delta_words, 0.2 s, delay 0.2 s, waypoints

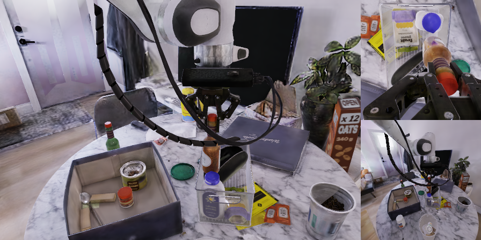R 64 326 567, -2 100 -2, -98 -1 17, 26. Camera 589, -3 47 88, 100 6 0

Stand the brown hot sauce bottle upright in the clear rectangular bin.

R right 2 down 61 near 4 tipaway 1 tipright 1 close 26
